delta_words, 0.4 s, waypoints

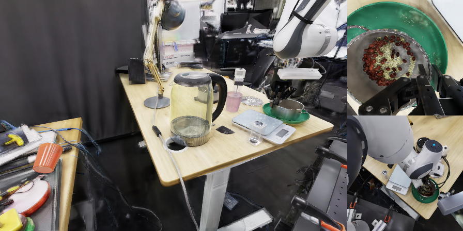R 444 334 676, 0 100 0, -100 0 7, 15. Camera 388, -1 49 87, 100 1 0

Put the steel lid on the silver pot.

R left 5 up 38 away 24 tipaway 1 open 8
